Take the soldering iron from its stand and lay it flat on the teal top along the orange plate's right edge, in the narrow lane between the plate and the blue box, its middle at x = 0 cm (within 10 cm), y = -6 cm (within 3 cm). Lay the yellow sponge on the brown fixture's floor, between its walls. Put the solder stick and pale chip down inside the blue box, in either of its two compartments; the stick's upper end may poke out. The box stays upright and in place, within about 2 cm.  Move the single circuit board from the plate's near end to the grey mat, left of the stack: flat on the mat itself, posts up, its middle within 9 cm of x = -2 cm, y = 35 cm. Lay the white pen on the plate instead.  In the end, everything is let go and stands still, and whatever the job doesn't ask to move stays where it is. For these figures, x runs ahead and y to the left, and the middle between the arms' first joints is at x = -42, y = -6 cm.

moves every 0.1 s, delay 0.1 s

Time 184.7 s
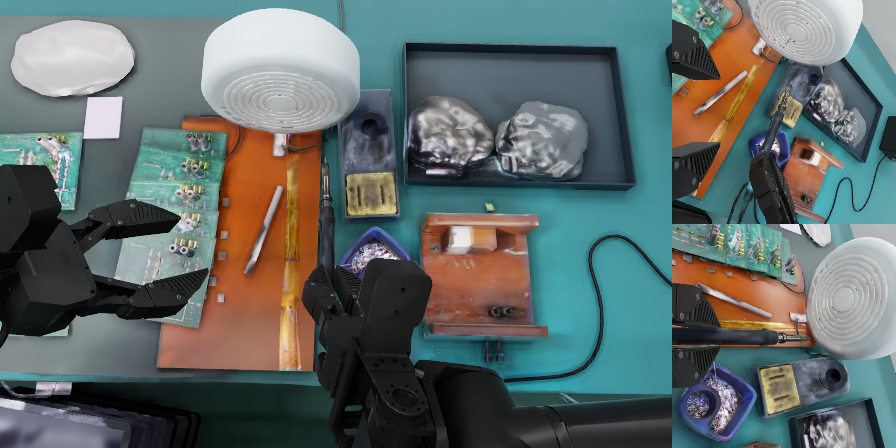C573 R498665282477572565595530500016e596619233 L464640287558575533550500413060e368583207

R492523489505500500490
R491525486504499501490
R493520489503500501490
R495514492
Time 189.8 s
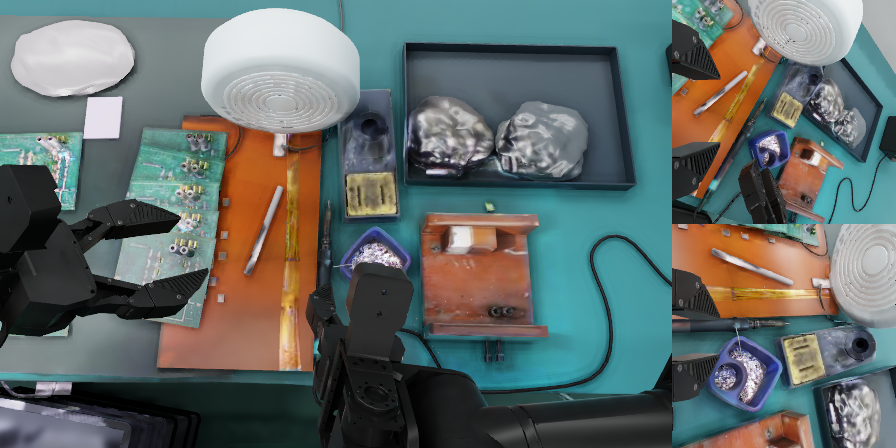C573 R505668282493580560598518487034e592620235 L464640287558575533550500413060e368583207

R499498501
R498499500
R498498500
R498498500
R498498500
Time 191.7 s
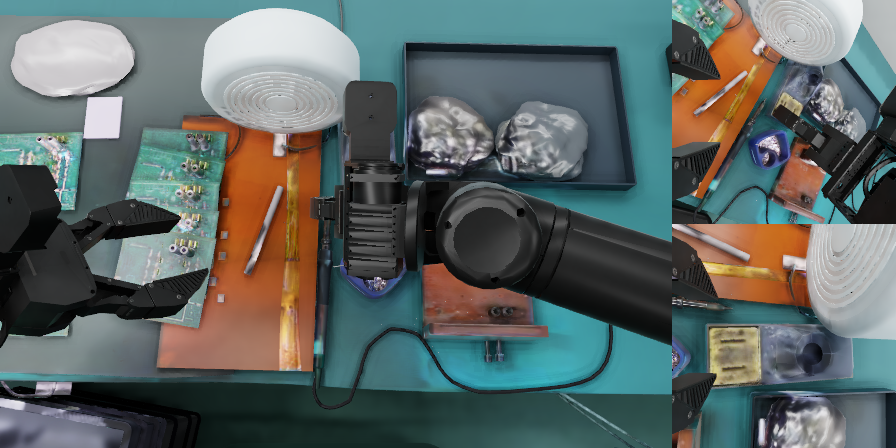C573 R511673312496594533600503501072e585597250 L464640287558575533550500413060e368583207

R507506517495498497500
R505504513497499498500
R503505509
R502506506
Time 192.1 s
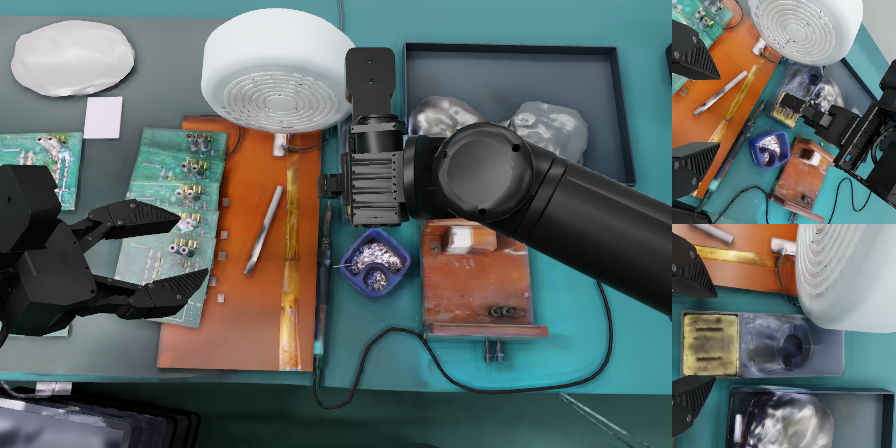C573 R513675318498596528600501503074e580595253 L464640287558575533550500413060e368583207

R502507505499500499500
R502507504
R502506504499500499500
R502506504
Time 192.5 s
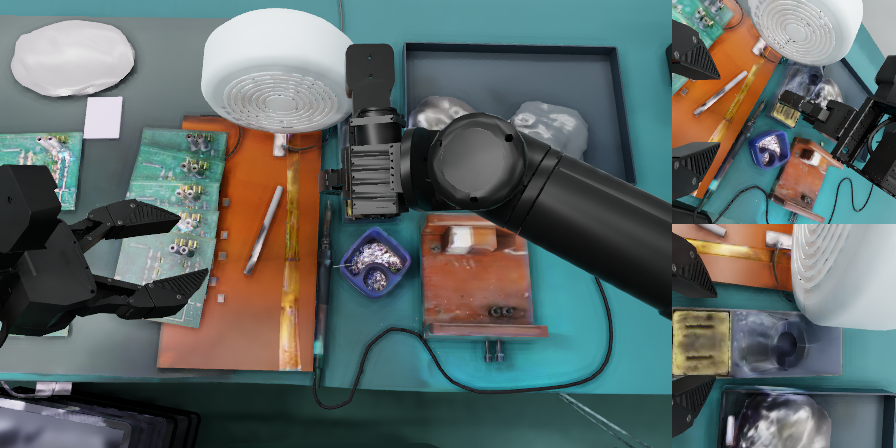C573 R514678320499596527600500503074e578595253 L464640287558575533550500413060e368583207

R501505504499499500500
R501503502
R502500501
hold
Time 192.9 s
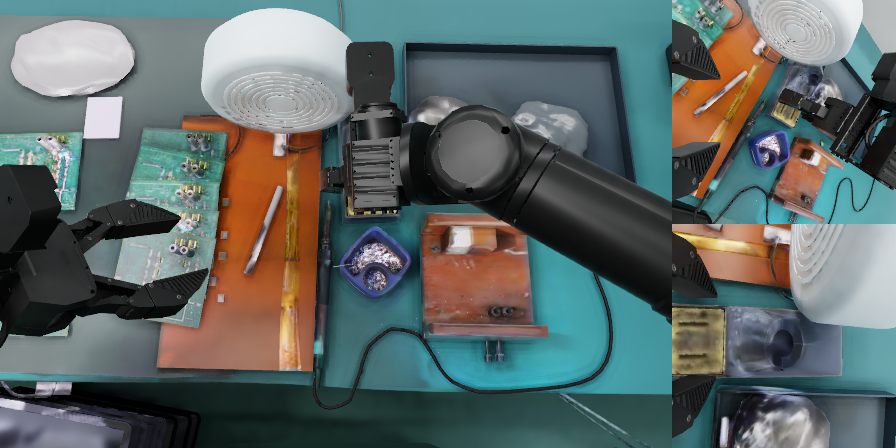C573 R514679320499597526600500504074e577595254 L464640287558575533550500413060e368583207

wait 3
R502503501
R504505502500502500500
R503505501
R502506500
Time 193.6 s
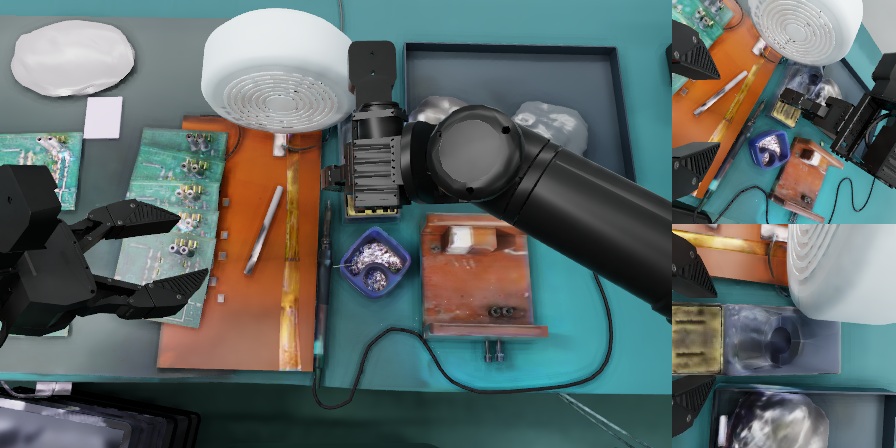C573 R515680321499596526600500503074e577595254 L464640287558575533550500413060e368583207

R502508500
R501508499
R499506498
R498505499
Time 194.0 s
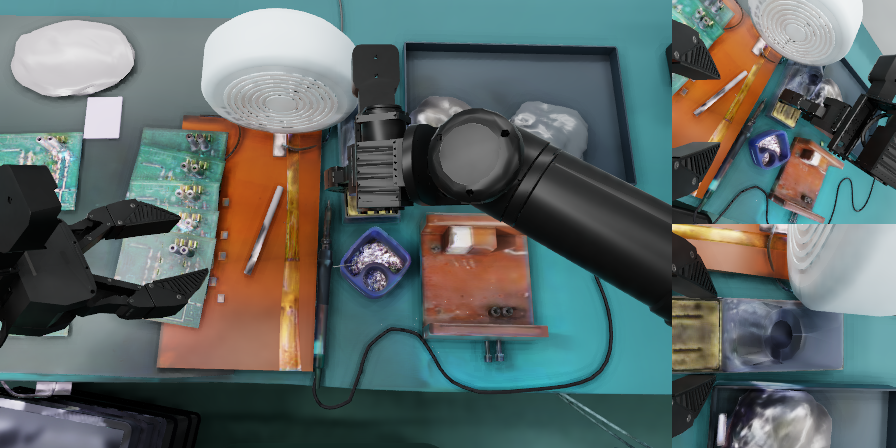C573 R515682321499596526600500503074e577596253 L464640287558575533550500413060e368583207

R499505499
R499505498
R499505498
R499506499
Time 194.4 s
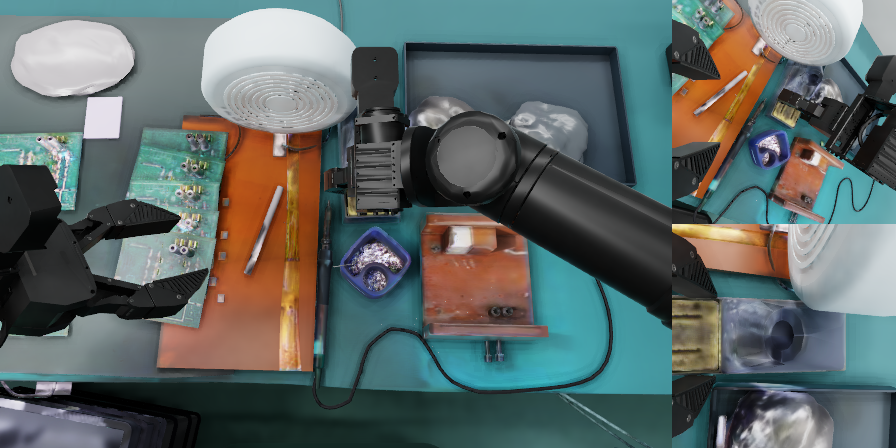C573 R515683321499596526600500503074e576597253 L464640287558575533550500413060e368583207

R499506499
R499505498
R499506498
R500500500
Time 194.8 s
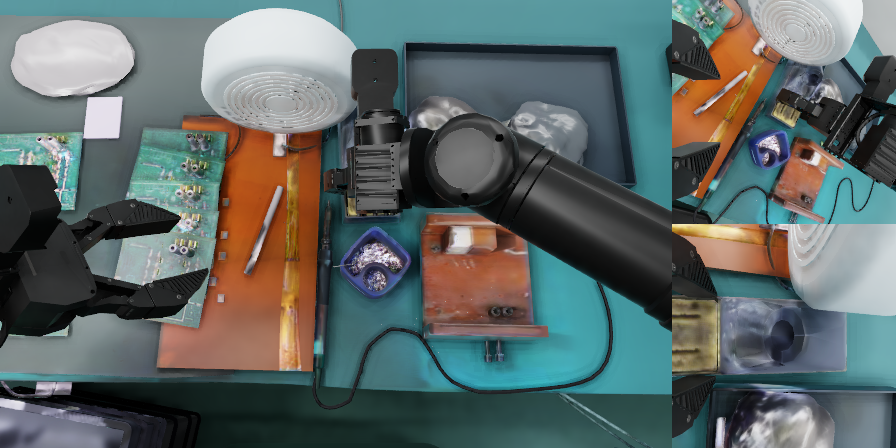C573 R515683322499596527600500503075e576597253 L464640287558575533550500413060e368583207

hold
hold
hold
R499500500501500500489
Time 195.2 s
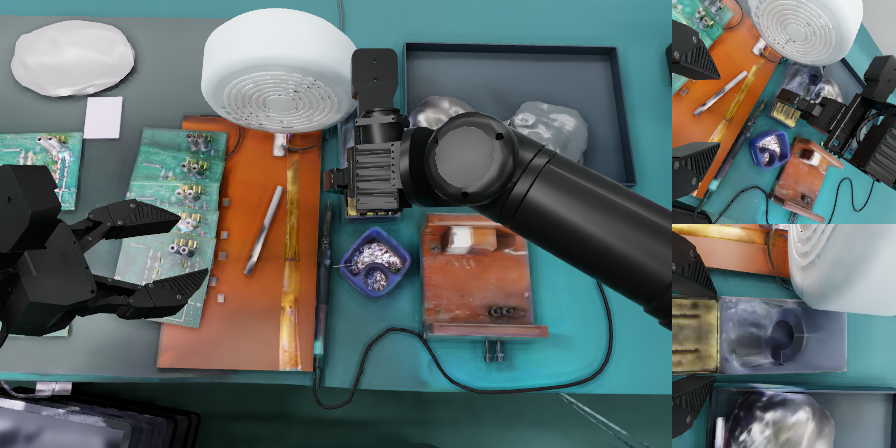C573 R515683322499596526600500503075e576597253 L464640287558575533550500413060e368583207

R499500500501500500489
R500501499500500500492
R499502499
R499502499
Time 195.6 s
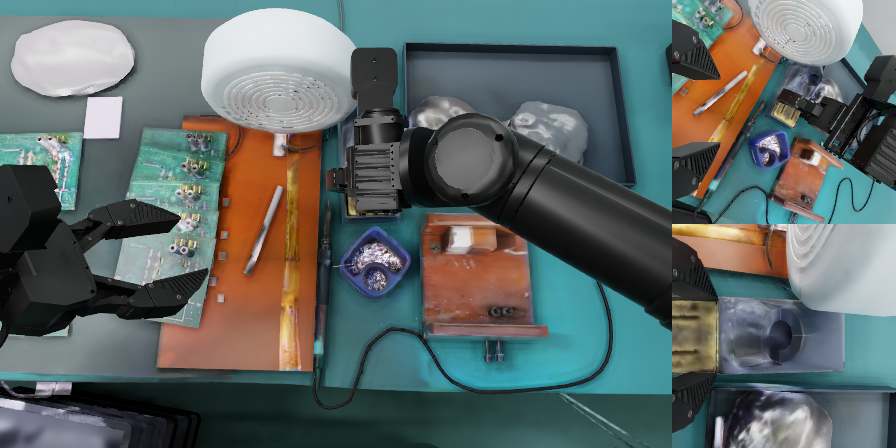C573 R515683322499596527600500502068e577596253 L464640287558575533550500413060e368583207

R500502499
R500502499500500500506
R499502499
R499502499
R500502499
R500502499
R500502499
R499502499
R499502499
R500490499
R500478499
R500468499
R501466498
R504468494
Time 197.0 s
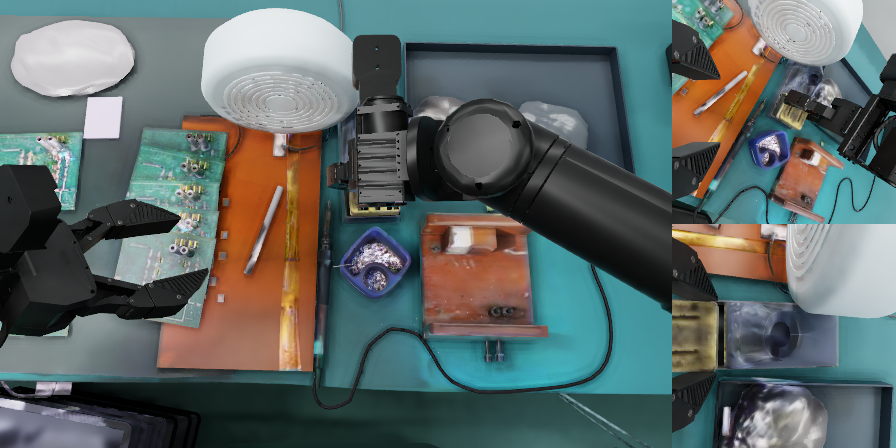C573 R516673320500597526600499502068e579593253 L464640287558575533550500413060e368583207

R506470490
R504482494
R500493499
R499498500
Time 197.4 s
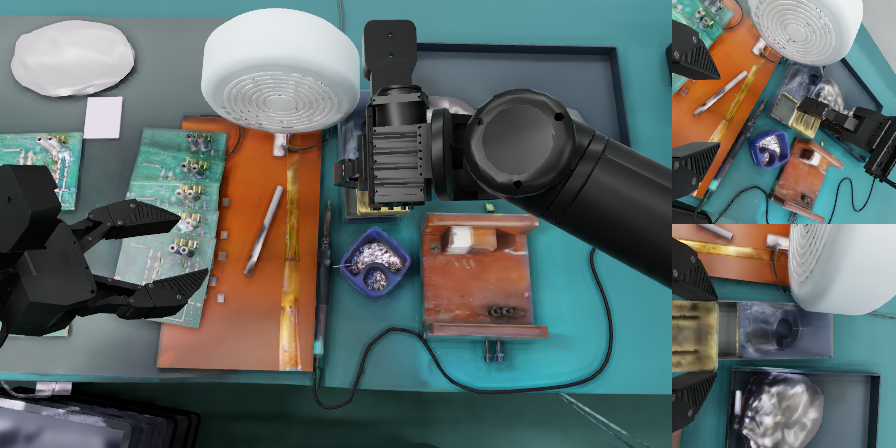C573 R518666317499596526600500503068e583591252 L464640287558575533550500413060e368583207

hold
hold
hold
hold
hold
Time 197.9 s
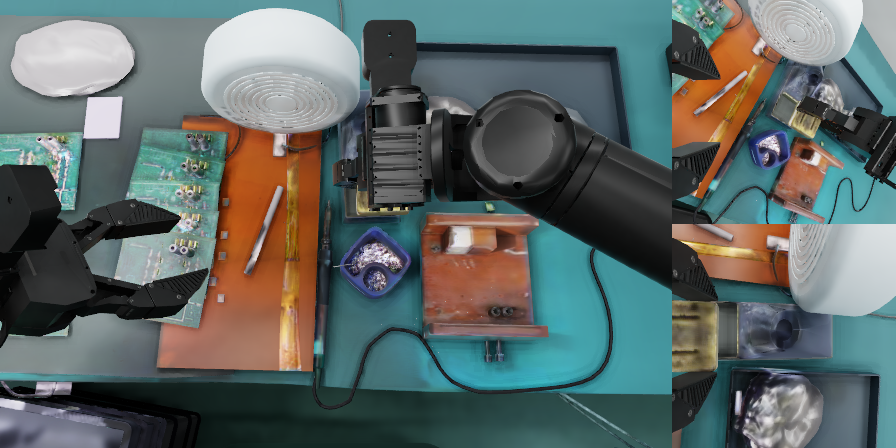C573 R517666317499596527600500503068e585591252 L464640287558575533550500413060e368583207

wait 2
R510500490
R521500479
R516502484
R515502483
R519500477
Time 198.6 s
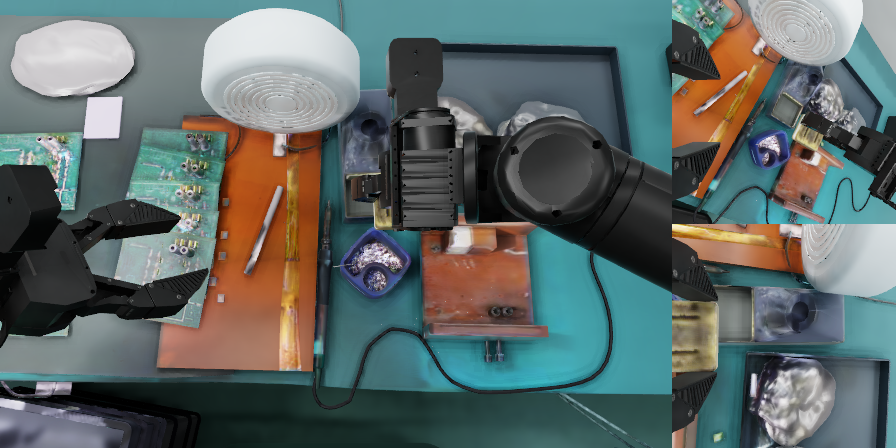C573 R524665311499596527600500503068e593591248 L464640287558575533550500413060e368583207

R521501479
R519502479
R522501475
R520502479e522494484
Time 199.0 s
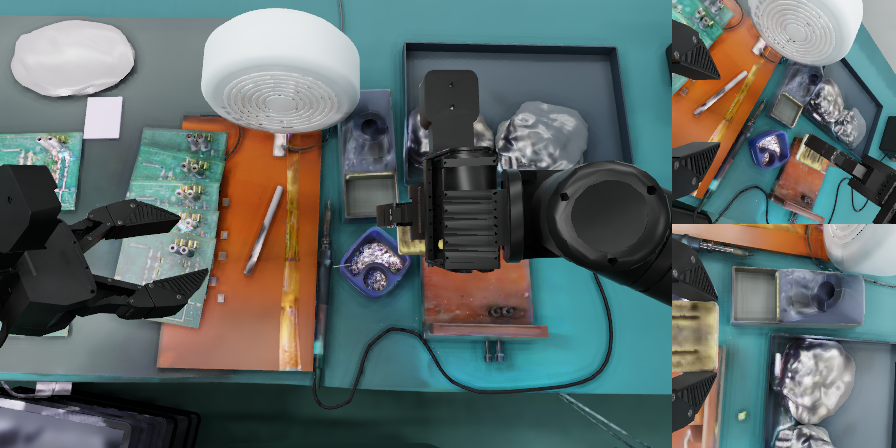C573 R533666302499596527600500502068e603591241 L464640287558575533550500413060e368583207

R519503479e521493483
R522504475
R519504480
R511516486
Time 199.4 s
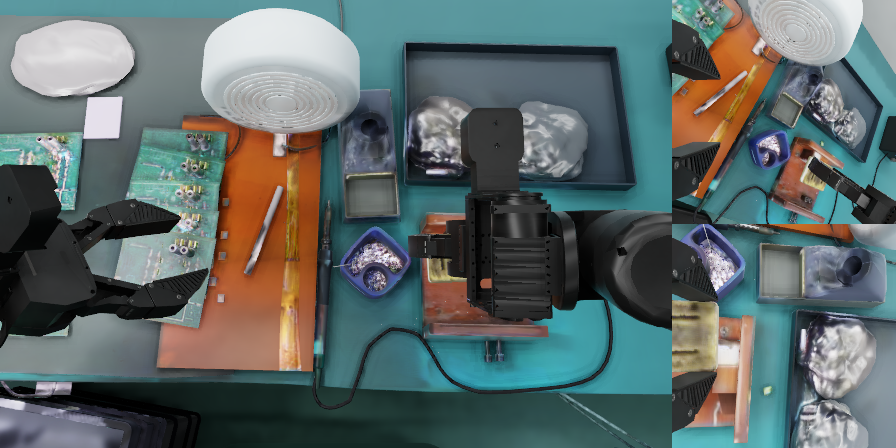C573 R541666294500596527600500502068e611590235 L464640287558575533550500413060e368583207

R506524490
R506525489
R505520491
R503513494
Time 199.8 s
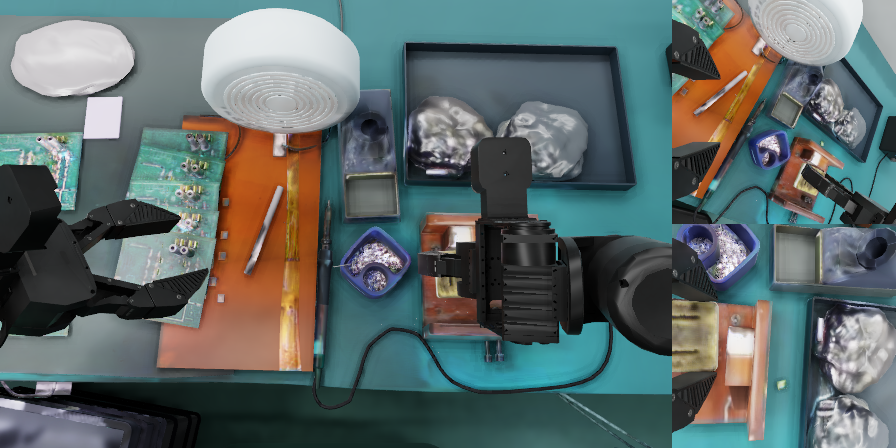C573 R543674291499596528600500502068e613592232 L464640287558575533550500413060e368583207

R501511495
R500511498
R500512497
R500511498
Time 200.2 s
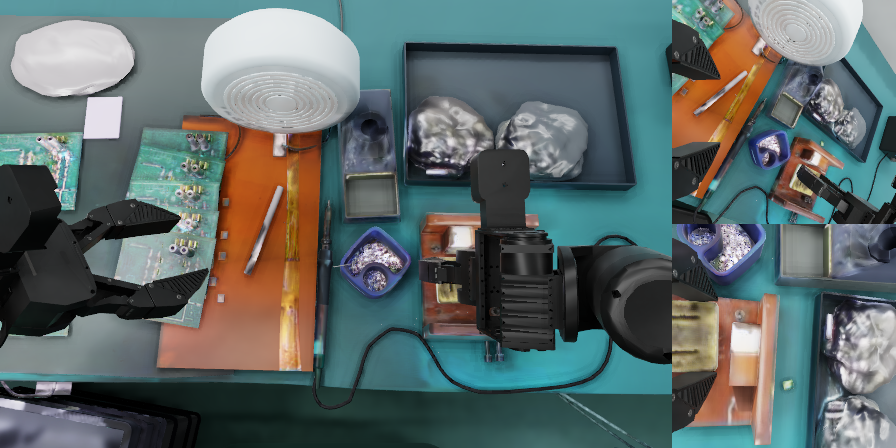C573 R544677290499596528600500502068e613593231 L464640287558575533550500413060e368583207

R499510498
R499510498
R499510498
R500508497
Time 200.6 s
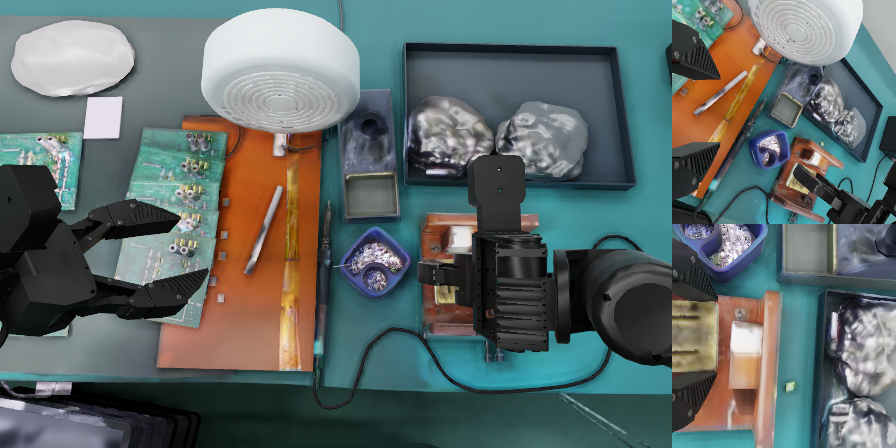C573 R544681290499596527600500502068e613594231 L464640287558575533550500413060e368583207

R500504498
R499502498
R499502499
R499502499
R499502498
R500502498
hold
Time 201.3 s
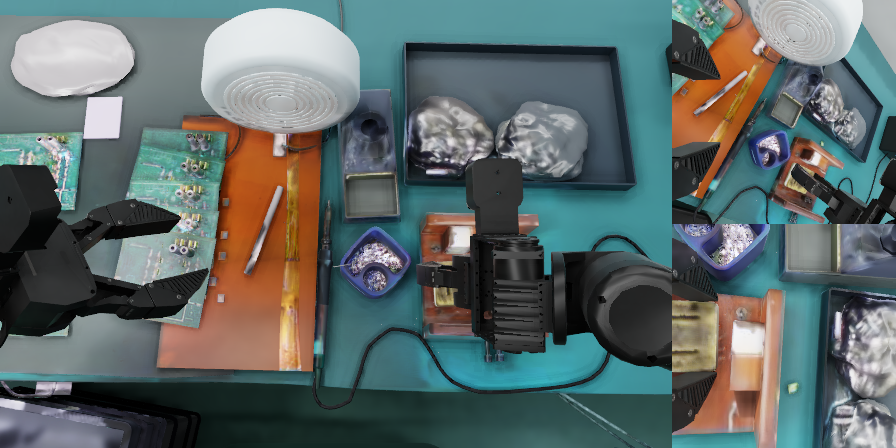C573 R544681290499596527600500502068e613595231 L464640287558575533550500413060e368583207

hold
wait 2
R500500500500500500514
R500500500500500500509
R500500500500500500506
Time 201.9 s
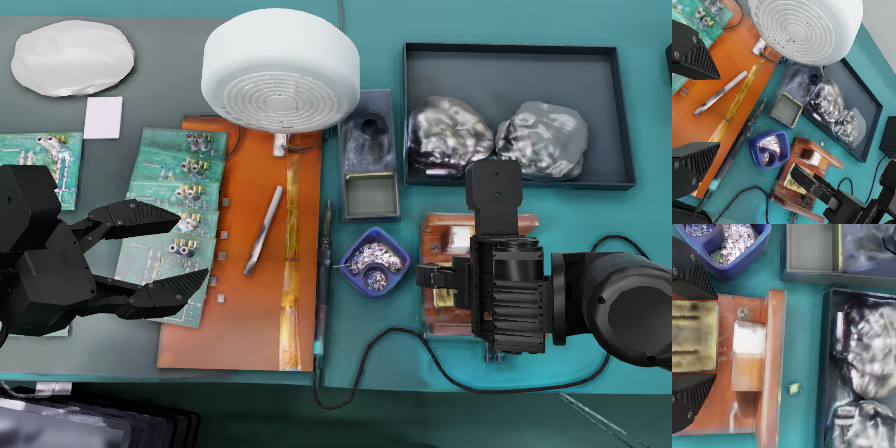C573 R544682290499596527600500502076e613595231 L464640287558575533550500413060e368583207

hold
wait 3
R502488501
R505476502
R517468508501499500489
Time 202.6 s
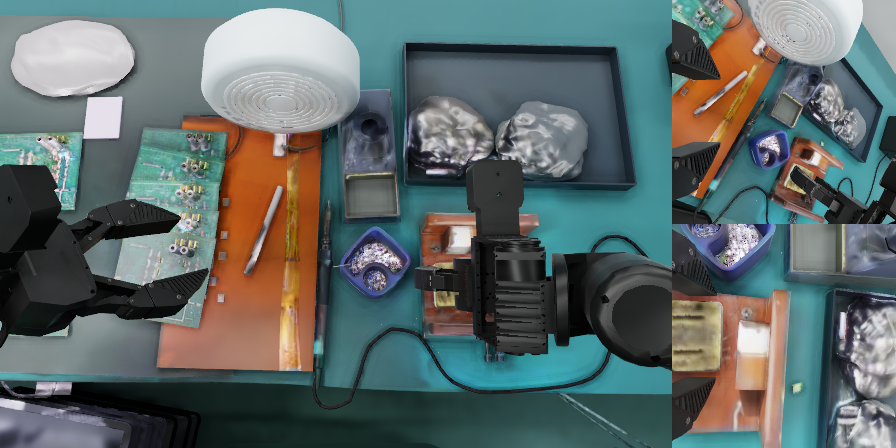C573 R545678289499597526600500503076e614593230 L464640287558575533550500413060e368583207

R527469511501497500489
R527474511501499500487
R522479510502500500492
R511488506501500501495
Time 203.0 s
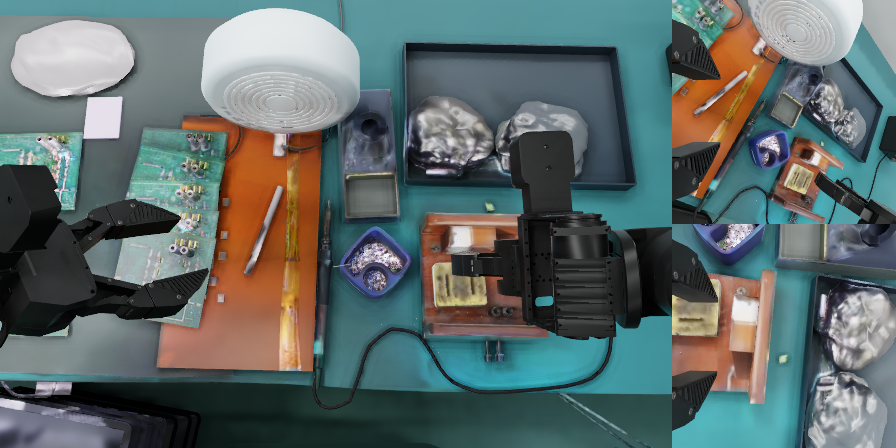C573 R554669292499597526600500506063e618588227 L464640287558575533550500413060e368583207

R505494504
R500497503
R500497502
R500498502
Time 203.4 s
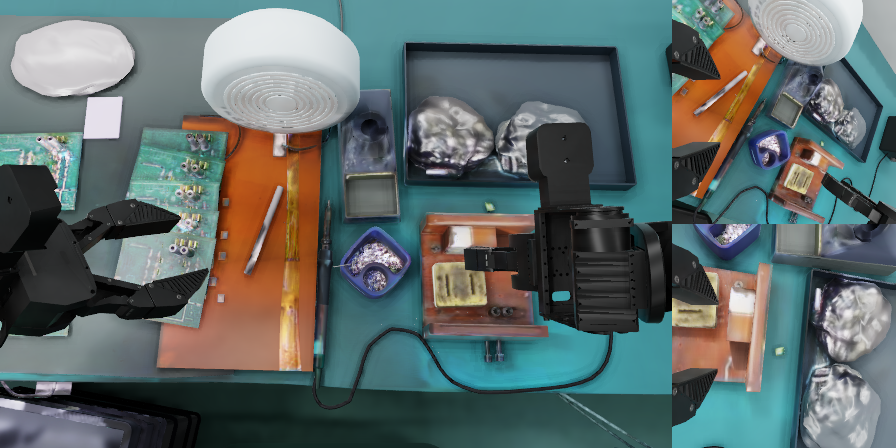C573 R555668292498597526600500506061e619587226 L464640287558575533550500413060e368583207

R500498502
R500498502
hold
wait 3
R502500515499499499487
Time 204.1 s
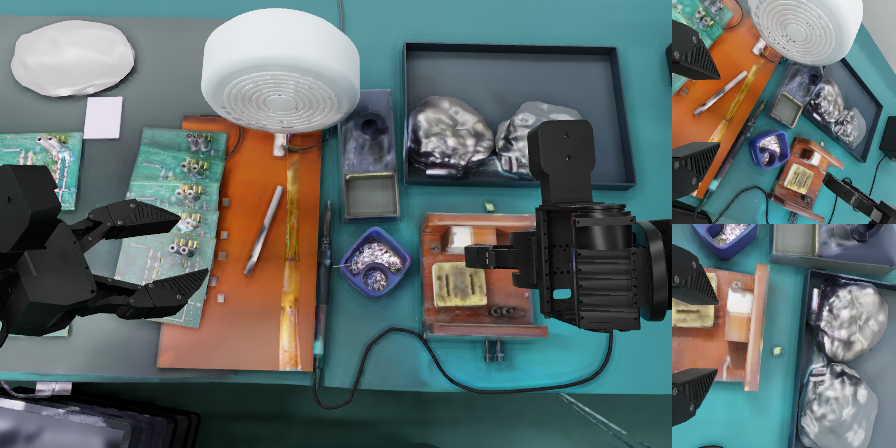C573 R555667293498596526600500506061e618586227 L464640287558575533550500413060e368583207

R504499529497499499487
R503498528497500500490
R503499529497500500479
R504501533496500500481
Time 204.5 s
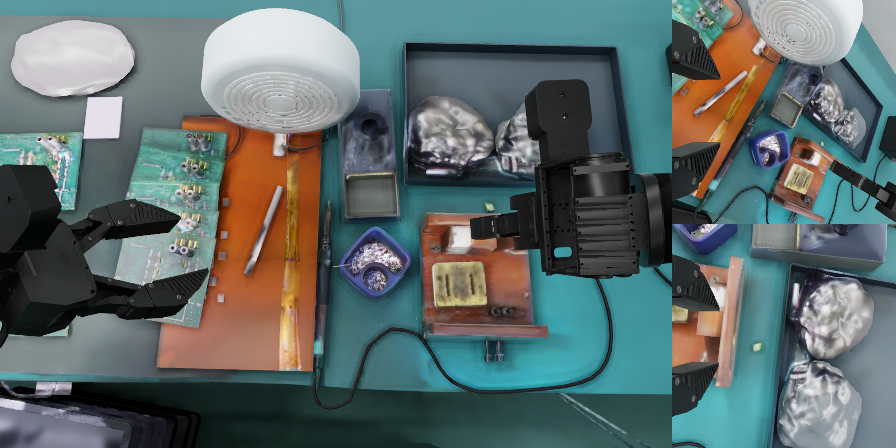C573 R556667303498598522600500507045e612586234 L464640287558575533550500413060e368583207

R505501537496500499486
R504500525498501499495
R502514514499501499494e487509509
R502526508499500499495
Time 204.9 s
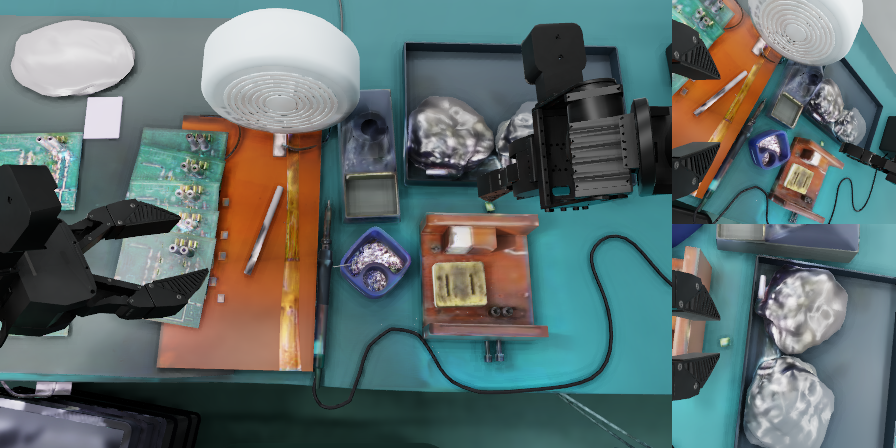C573 R558668315499598519600500507031e604586241 L464640287558575533550500413060e368583207

R500530504
R501523504
R501515501
R501513499
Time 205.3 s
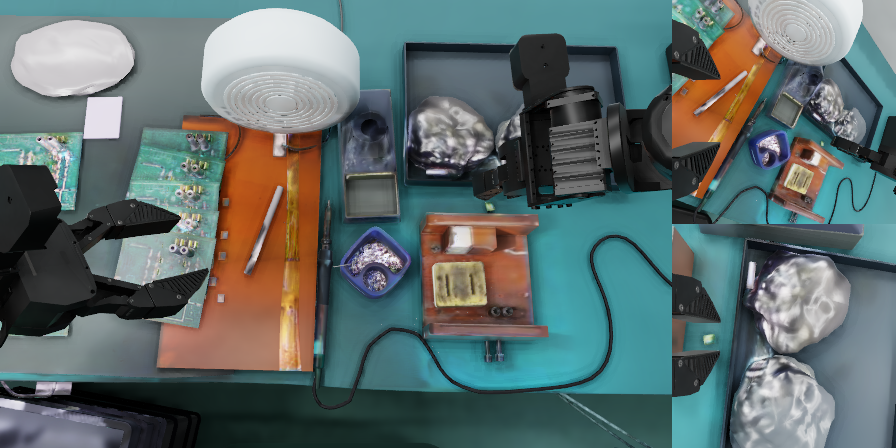C573 R558677317499598518600500507027e601590243 L464640287558575533550500413060e368583207

R500514499
R501514498
R500512497
R501510498
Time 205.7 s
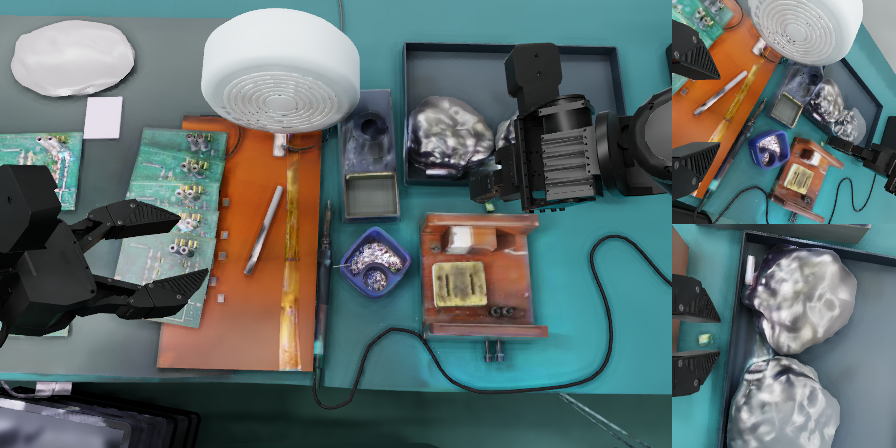C573 R558681317499598518600500507027e600591243 L464640287558575533550500413060e368583207

R500510498
R501510498
R500510498
R501507498
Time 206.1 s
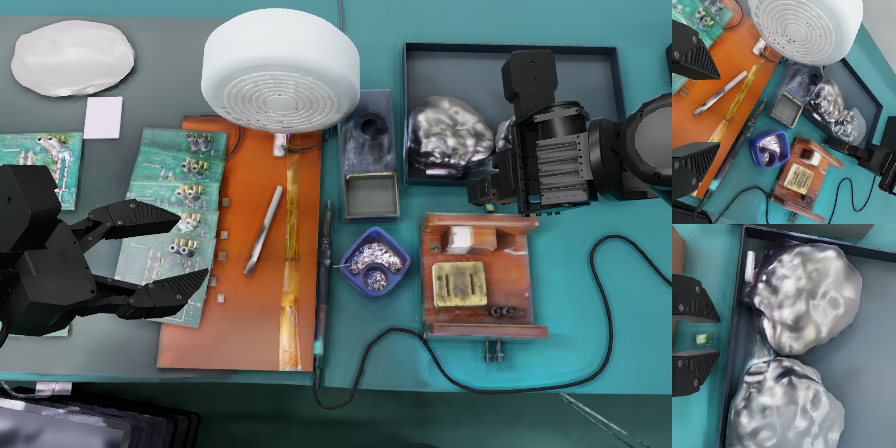C573 R558684317499598518600500507027e600592243 L464640287558575533550500413060e368583207

R500504498
R501503499
R501503499
R501503498
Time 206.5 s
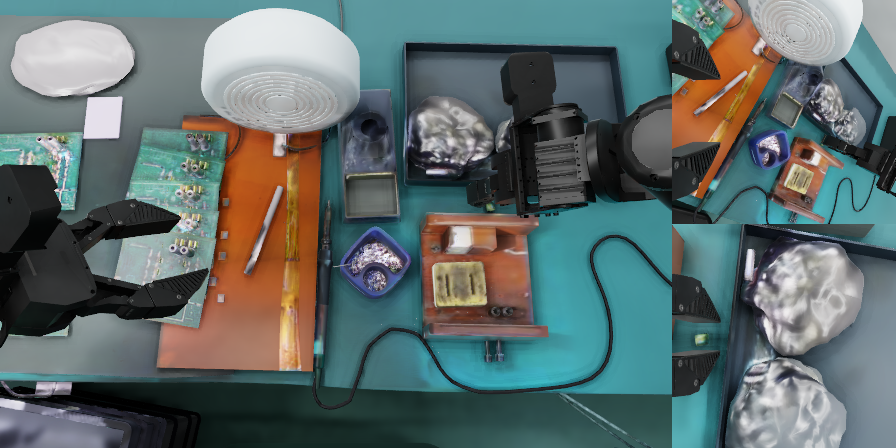C573 R558684317499598518600500507027e600592243 L464640287558575533550500413060e368583207

R500503498
R500502499
hold
hold
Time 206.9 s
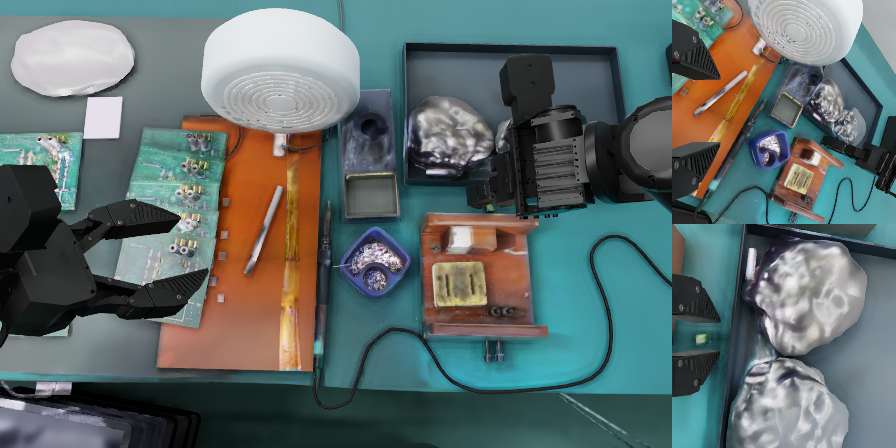C573 R558685316499598518600500507027e600593243 L464640287558575533550500413060e368583207

hold
R501503499
R502506499
R501505499
R501504499
R501505500
